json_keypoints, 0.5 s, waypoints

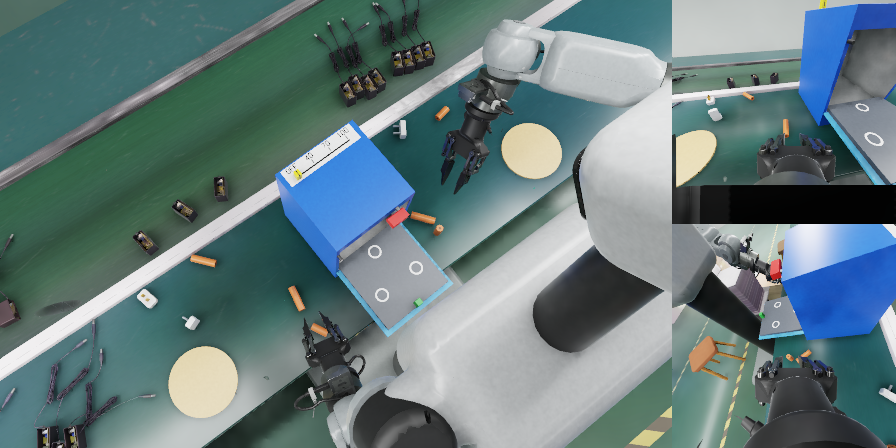R 273 -201 157, -34 50 -80, 94 10 -34, 36. L 221 195 59, 77 -16 -62, -20 -98 1, 35. Camera 89 247 1242, 22 -18 -96, -58 -81 1
{"right": {"points": [313.5, -260.7, 252.8, 246.3, -203.6, 166.7, 298.8, -198.2, 147.6]}, "left": {"points": [128.0, 213.9, 132.7, 215.1, 167.8, 59.0, 225.9, 221.4, 58.4]}}

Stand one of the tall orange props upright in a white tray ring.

{"right": {"points": [313.2, -260.4, 252.9, 246.0, -203.3, 166.9, 298.6, -198.0, 147.6]}, "left": {"points": [125.1, 219.7, 117.2, 212.1, 177.0, 41.1, 220.9, 232.2, 40.7]}}
